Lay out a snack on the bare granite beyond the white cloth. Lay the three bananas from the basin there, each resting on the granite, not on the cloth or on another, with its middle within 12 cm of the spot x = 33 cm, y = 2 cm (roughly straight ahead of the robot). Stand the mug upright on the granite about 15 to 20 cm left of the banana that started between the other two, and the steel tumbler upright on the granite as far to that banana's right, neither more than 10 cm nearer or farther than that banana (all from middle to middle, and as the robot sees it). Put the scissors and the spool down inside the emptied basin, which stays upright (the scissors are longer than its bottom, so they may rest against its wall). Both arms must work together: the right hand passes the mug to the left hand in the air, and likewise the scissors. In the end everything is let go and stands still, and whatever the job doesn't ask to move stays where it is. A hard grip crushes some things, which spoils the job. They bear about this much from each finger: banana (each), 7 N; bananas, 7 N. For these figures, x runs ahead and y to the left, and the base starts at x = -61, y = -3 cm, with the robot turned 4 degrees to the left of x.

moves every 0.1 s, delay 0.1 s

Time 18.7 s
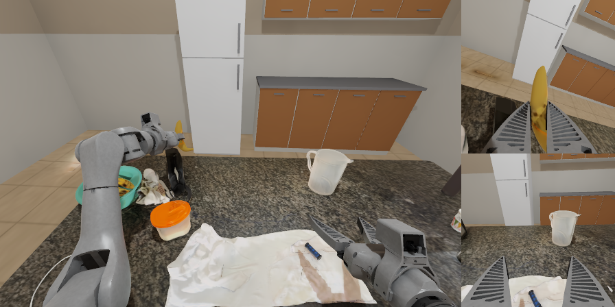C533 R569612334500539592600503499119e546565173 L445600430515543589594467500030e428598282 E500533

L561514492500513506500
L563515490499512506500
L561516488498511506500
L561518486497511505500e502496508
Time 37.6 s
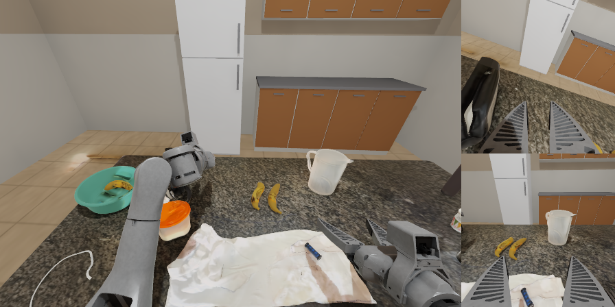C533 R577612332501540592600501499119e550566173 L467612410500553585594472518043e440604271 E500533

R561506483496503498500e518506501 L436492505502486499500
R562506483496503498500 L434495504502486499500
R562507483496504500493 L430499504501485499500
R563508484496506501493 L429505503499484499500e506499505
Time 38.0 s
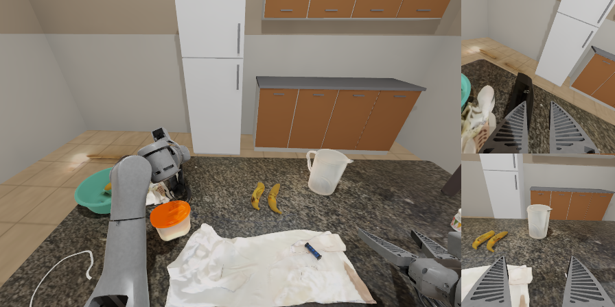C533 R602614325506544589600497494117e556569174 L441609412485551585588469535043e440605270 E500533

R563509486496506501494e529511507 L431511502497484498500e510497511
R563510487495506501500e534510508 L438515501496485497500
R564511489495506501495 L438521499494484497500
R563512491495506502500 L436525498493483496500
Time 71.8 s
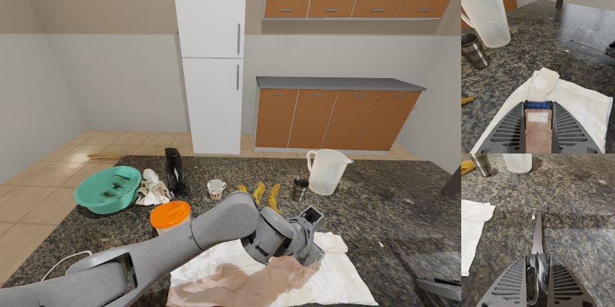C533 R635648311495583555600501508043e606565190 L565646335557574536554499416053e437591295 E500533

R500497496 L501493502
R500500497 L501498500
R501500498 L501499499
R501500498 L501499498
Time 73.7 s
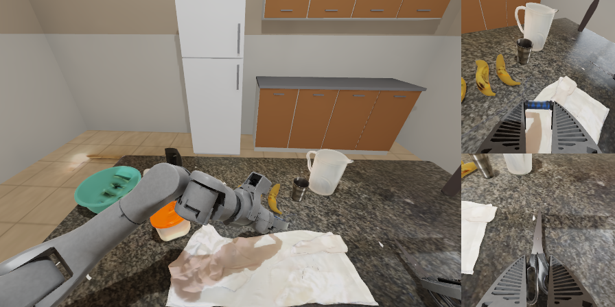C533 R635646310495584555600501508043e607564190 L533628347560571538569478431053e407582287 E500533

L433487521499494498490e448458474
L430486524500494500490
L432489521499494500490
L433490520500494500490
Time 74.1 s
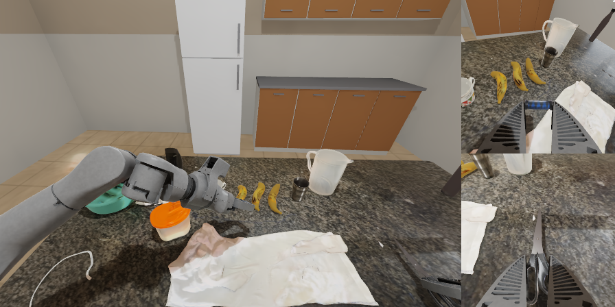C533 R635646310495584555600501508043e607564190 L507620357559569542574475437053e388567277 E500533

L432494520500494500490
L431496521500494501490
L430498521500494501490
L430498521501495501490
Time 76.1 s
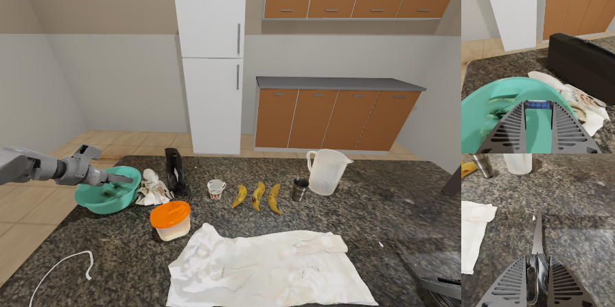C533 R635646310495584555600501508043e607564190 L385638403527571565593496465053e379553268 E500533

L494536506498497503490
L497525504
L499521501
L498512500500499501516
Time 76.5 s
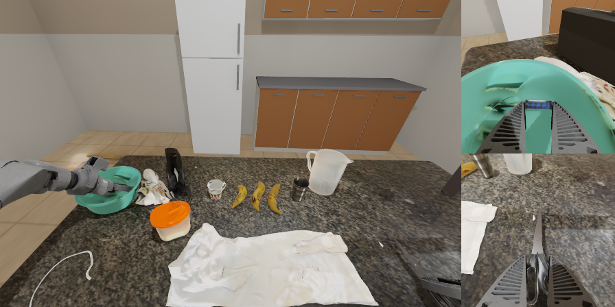C533 R635646310495584555600501508043e607564190 L383651405522574564595499468053e382559272 E500533

L498505500500499501516
L499502500500500500513
L499501500
L498500499
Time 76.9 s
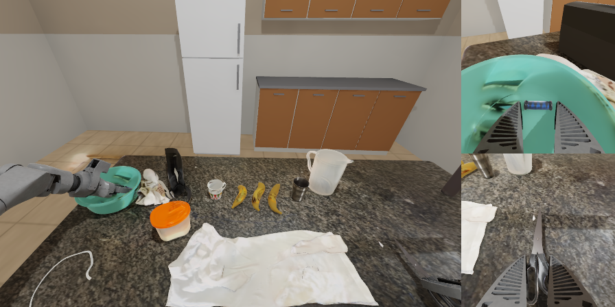C533 R635646310495584555600501508043e607564190 L383653405522573564595500468067e383560273 E500533

L498501499
hold
hold
hold
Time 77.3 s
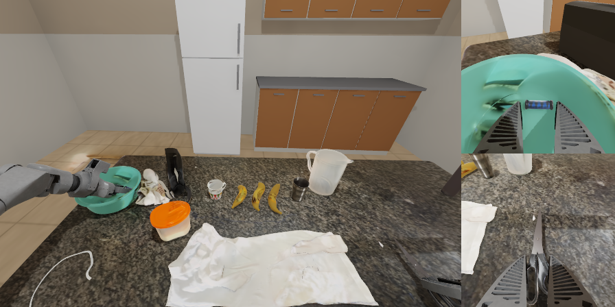C533 R635646310495584555600501508043e606564189 L382653405522574564595500468067e383560273 E500533

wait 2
R495495502503498502490 L500487500
R490491504507497505490 L500474500
R473485512513494506490 L504456498502505499500
R456482517518491507490 L508445495504511498500
R442480522521488505490 L517440491507517498500
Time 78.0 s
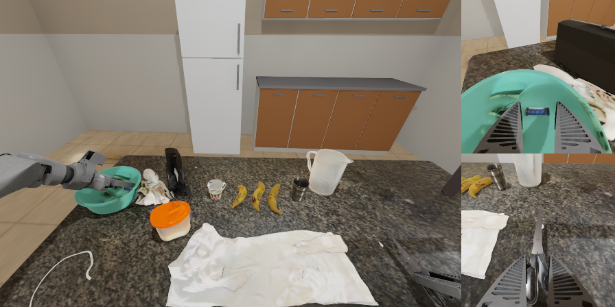C533 R626642313485576564599506516042e602564186 L384641405526572564593499463067e381555271 E500533

R440478524522488503490 L526439488509520498500
R438477527522487500490 L537448482509522500495
R439477529522486498490 L545454479509522501495e495493483
R438476531522485496490 L553463476508523503494e497499483
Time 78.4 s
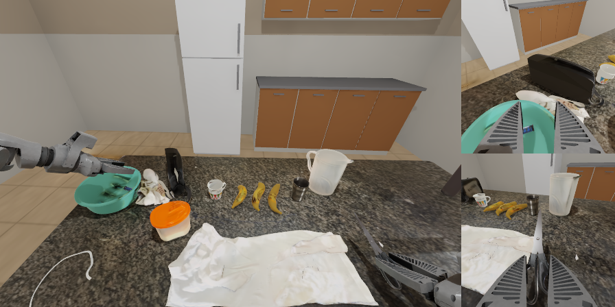C533 R602635322470555578594501535042e590568180 L395616400545563563579504439064e377547265 E500533

R439477531522486495490 L558473473508523504500
R440477532521486494490 L560477472508522504495
R441477533521485492490 L561480472507521505500
R440477534521484490490 L564483471507521506500
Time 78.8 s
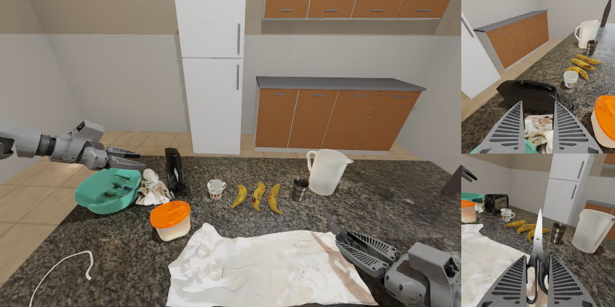C533 R576629333457536583584482552042e585576184 L418604390560559554557516419057e376546260 E500533

R440477534520484489490 L564483472508520506500e500505494
R441477535518484487490 L564487472508519507495e500508495
R441477536517484486490 L567488473507518506495
R440478537514484485490 L567490473508516507494
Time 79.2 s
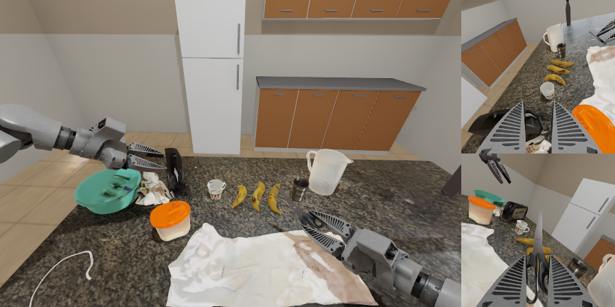C533 R552622346443525578565456561042e588586195 L443597380568559543531529410052e376546258 E500533

R440478538512484483490 L566491475509515508500
R443479539507484481490 L566496476508513508495
R443479539503484479490 L565498479509511509500e503511512
R450480538499487479490e522513589 L561501485511508509500e505518515
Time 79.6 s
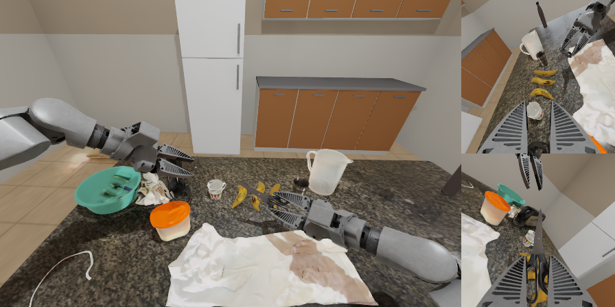C533 R528617359433532567537437568042e596594216 L469596370569563536509542410045e376545260 E500533

R457479537496489480490e515507600 L560503490511506507500
R466478533493492484490 L541508498509503506500
R474477532492494486490 L524507506508500504500
R481479527494497490490 L511504506504499502500e505513507
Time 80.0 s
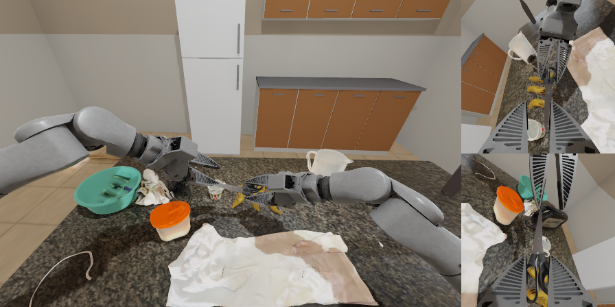C533 R509615368434556550510441580042e601596250 L488600367565565540498554416044e378550266 E500533

R488479524496499492490 L505500501e503511503
R494486514498500496490 L502499500
R499489510e503492515
R501497504e505495504
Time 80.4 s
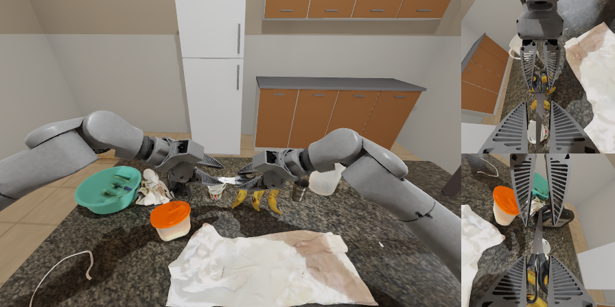C533 R505611374438565544503445584042e599592272 L490601368564565542498556417044e380553268 E500533

R501499502
R500499502
hold
hold
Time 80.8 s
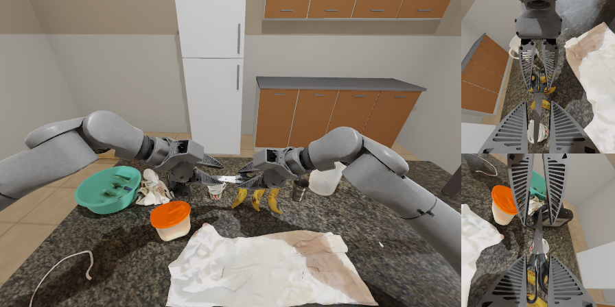C533 R505610374439565545503445583042e600591272 L490601368564565542498556417044e380554268 E500533

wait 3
L503506504
L506513508
L507516512
L508515515
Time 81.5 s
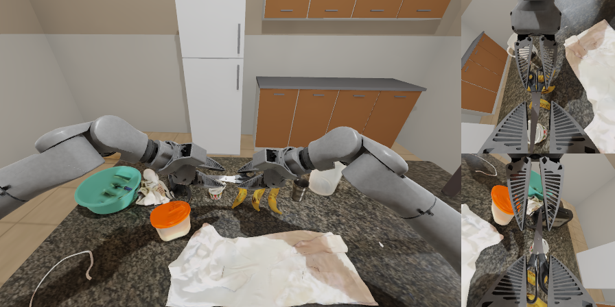C533 R505610374439565545503445583042e600591273 L491605369563565541498555416044e381555270 E500533

L507512513
L506509511
L503504506501501499460
L502500503501501499460
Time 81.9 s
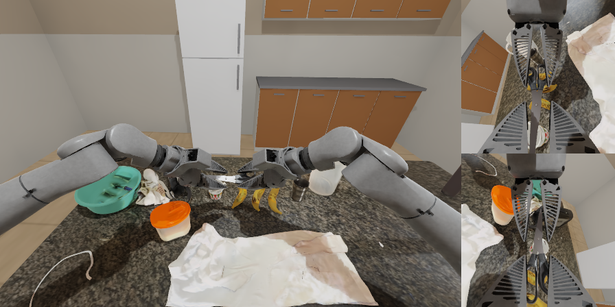C533 R505610374439565545503445583042e600591273 L493610373564565541498555417034e383559273 E500533

L501499501501500500476
L501500500500500500482
L501500500500500500482
L501500500500500500482
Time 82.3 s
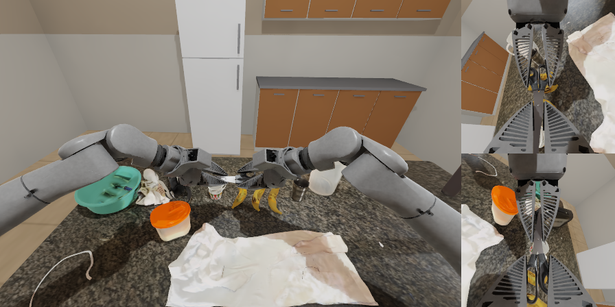C533 R505610374439565545503445583041e600591273 L494610374564565542498556417019e383559274 E500533

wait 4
R500500500500500500528
R500500500500500500528
R500500500500500500526
R500500500500500500505
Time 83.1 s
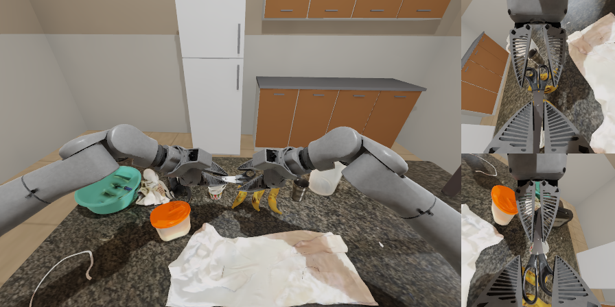C533 R505610374439565545503445583065e600591273 L494610374564565542498556417018e383559274 E500533

hold
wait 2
R504491493
R508481487
R509480484
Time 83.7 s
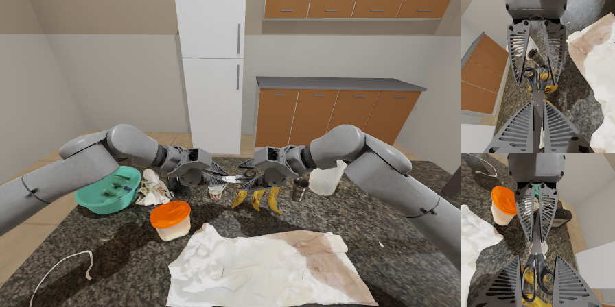C533 R506607374439565545503444583067e601590273 L494610374564565542498556417018e383559274 E500533

R508484484e519485498
R505492489e516487498
R506497499
R501498501
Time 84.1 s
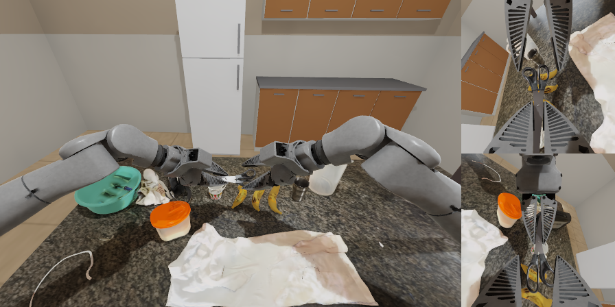C533 R508602369439565544502445584067e606587272 L494610374564565542498556417018e383559274 E500533

R500498500
hold
hold
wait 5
R512499497 L493500500498498502490
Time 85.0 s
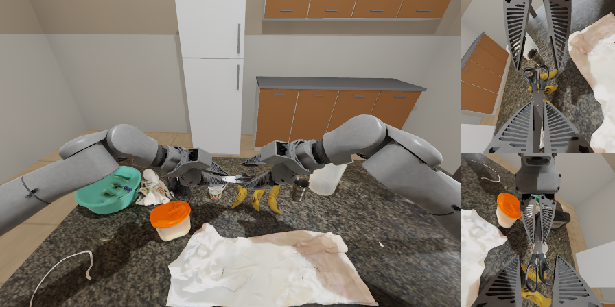C533 R509602369439565545503445583067e607586271 L494610374564565542498556417018e383559274 E500533

R525499494 L486500501496495504490
R542504487 L473501504494488505490
R555508483e530483453 L463502507493482505490
R557514481498498499500e527482451 L453500509494478501490
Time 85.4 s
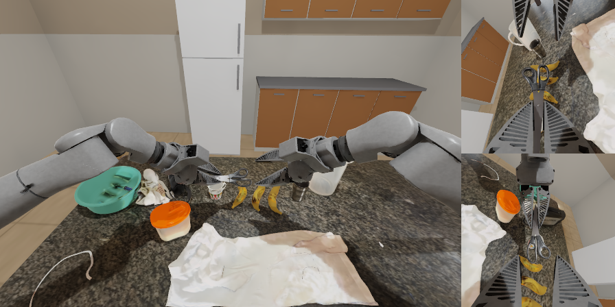C533 R522598368438563547504443582067e612584264 L486611376555570545505551414018e382557274 E500533

R556516481498498498500 L448498510495476497490
R541515482497499499500 L445504506495476494490
R528512486497499500500e508491476 L445506503495476492490
R513507492e510487486 L445509501494477491490
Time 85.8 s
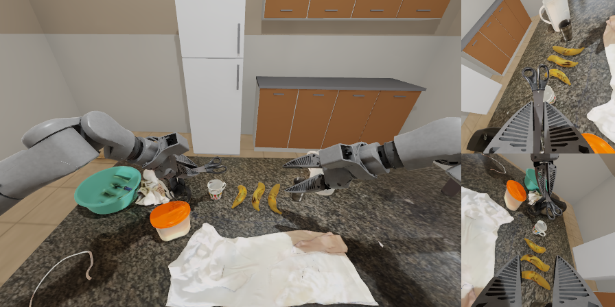C533 R542600363439564546503444583067e618580249 L464607382541570558537546419018e381558267 E500533

R505507496 L445509501493477489490
R500504497 L443507503493477489490
L442506503493478488490
Re507488496 L443505503494478489490
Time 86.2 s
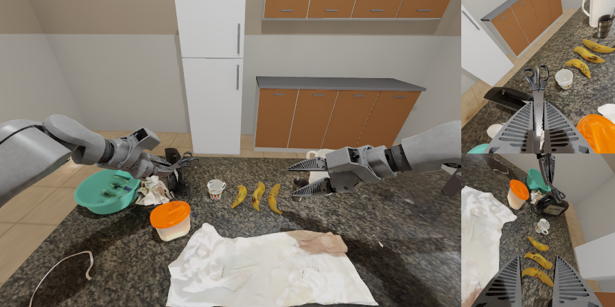C533 R544601361439565545502445583067e621577246 L441606384531569565566533433018e381564258 E500533

Re509486496 L445506503493479489490
R501504499 L455506502494483491490
L462503503496486493490
L468503503496488494490
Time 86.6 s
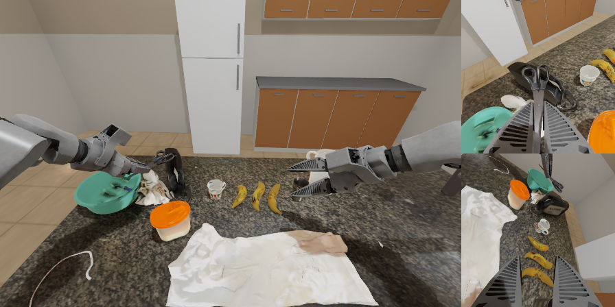C533 R544601361439565545502445583067e622574246 L420608386522571567585519452018e382568256 E500533

L469503503496489494490
Re505491498 L458504503495486496490
Re505491498 L454507503494484495490e489467500
L443511504492481495490
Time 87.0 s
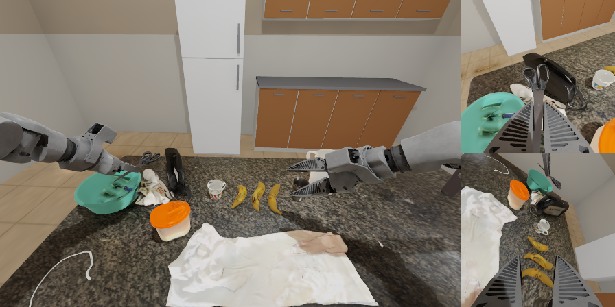C533 R544602361438565545502445583067e623573245 L408610387517574565594508466018e379561256 E500533

L437513506491479495490
L441523505490477496490
L441528505490476497490
L454536505490479498490e505496528
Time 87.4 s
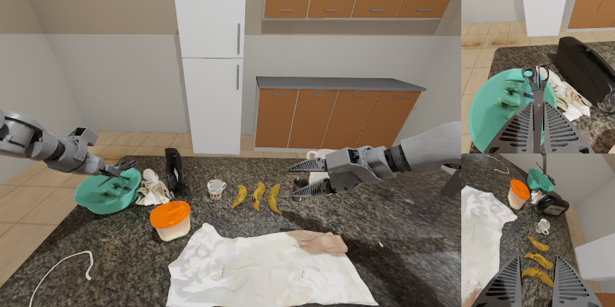C533 R544602361438565545502445583067e623572245 L385620388503582557600499495018e378552262 E500533

L466541505491481499490e508506529
L483536507495486499490
L494531507497490499490
L501526504498495499490
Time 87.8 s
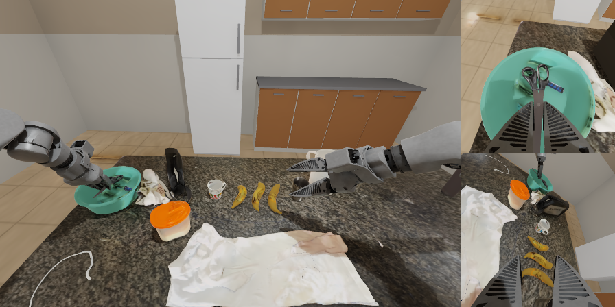C533 R544602361438565545502445583067e624572245 L373636389491588546598501518018e380554271 E500533

L503521503e499493502
L500518502e496487498
L493513502
L496508501501499500522
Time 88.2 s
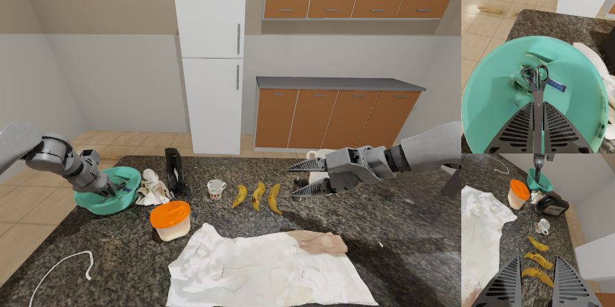C533 R544602361438565545502445583067e624572245 L374645390491589545598500520018e381554273 E500533

L498504499500500500523
L498503499500500500521
L498501500
hold
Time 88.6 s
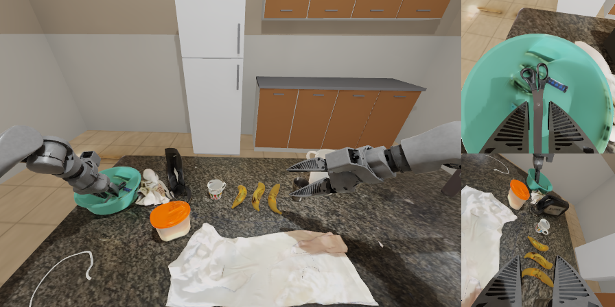C533 R544602361438565545502445583067e624572245 L374646389491589545598500520038e381553273 E500533

hold
hold
hold
hold
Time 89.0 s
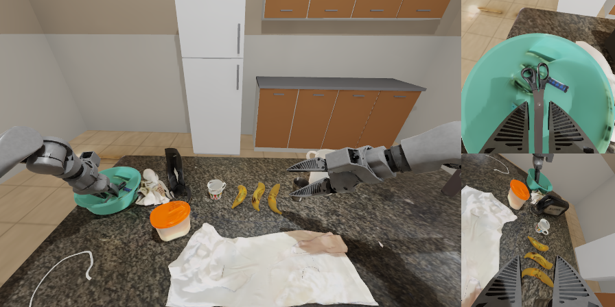C533 R544602361438565545502445583067e624572245 L373647389491589545598500520039e381553273 E500533

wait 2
L500489500
L500478500
L502463496500500500512
L503453493500501500512e493472495
L503452491499501500520e492466493
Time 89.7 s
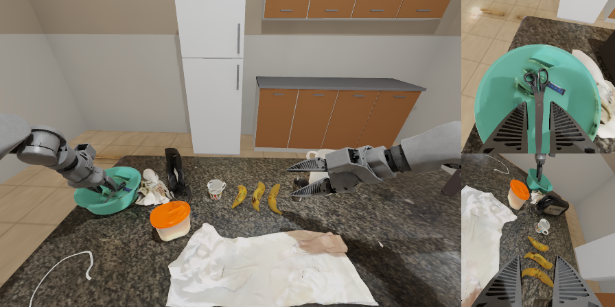C533 R544602361438565545502445583067e624572245 L374637389491589545598499521046e380550272 E500533

L495450491500500502515
L497460494501500502515
L499473494500500501508
L501487496e498482497
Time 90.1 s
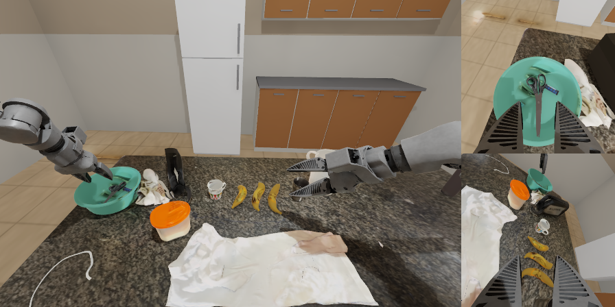C533 R544602361438565545502445583067e624572245 L374620386491589545598499521067e378540270 E500533

L500495498e499486498
L499494501
L501497501
L502499501
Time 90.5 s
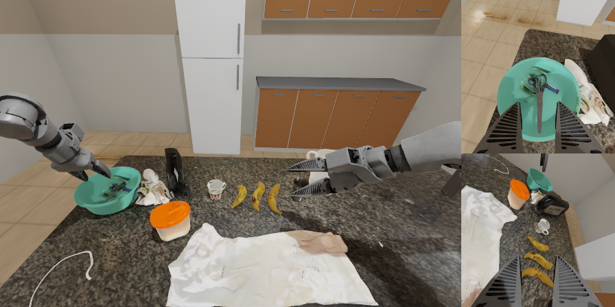C533 R544602361438565545502445583067e624572245 L374618385490589545598500521069e377536269 E500533

hold
hold
hold
hold
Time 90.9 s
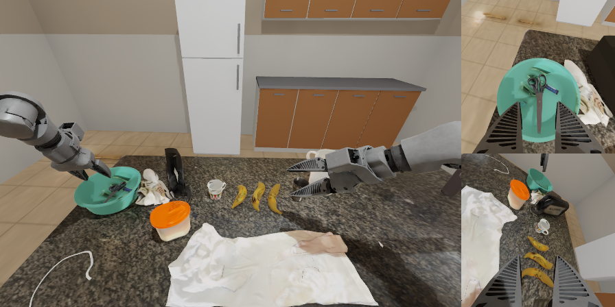C533 R544602361438565545502445583067e624572245 L374618385490589545598500521069e377536269 E500533

hold
hold
hold
hold
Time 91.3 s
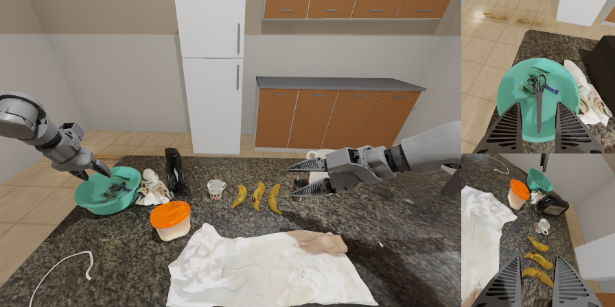C533 R544602361438565545502445583067e624572245 L374618385490589545598500521069e377536269 E500533

hold
hold
hold
hold
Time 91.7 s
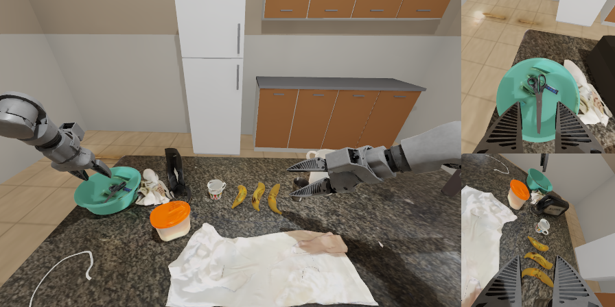C533 R544602361438565545502445583067e624572245 L374618385490589545598500521069e377536269 E500533

hold
hold
hold
hold
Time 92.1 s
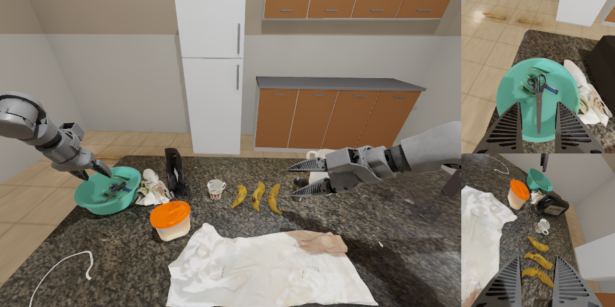C533 R544602361438565545502445583067e624572245 L374618385490589545598500521069e377536269 E500533

done
